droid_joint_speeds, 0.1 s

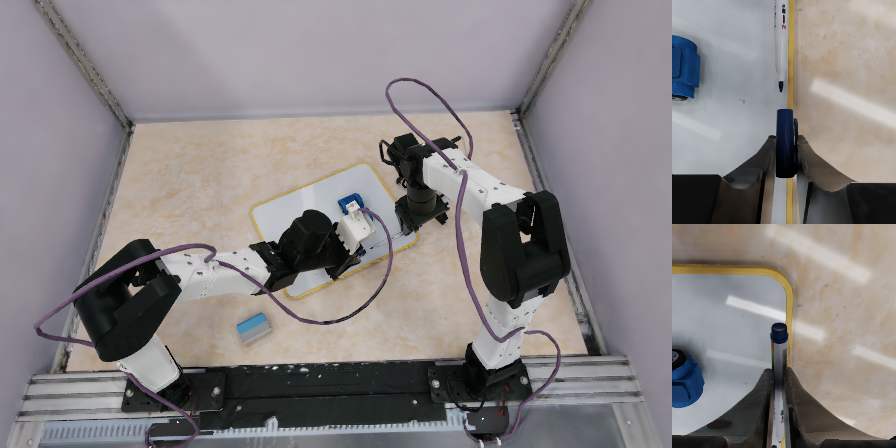R joints 19 106 81 -64 12 84, 322 -195 80, 7 -18 -98, -90 -43 1, 9. L joints -52 100 50 16 10 7, 258 -69 78, 36 -76 -53, -90 -43 0, 12. Camera -115 -33 874, 50 0 -87, -3 -100 -2

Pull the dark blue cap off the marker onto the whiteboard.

[0.00, 0.00, -0.01, 0.01, 0.00, 0.01, 1.00, 0.00, 0.00, 0.01, -0.02, 0.00, -0.01, 1.00]
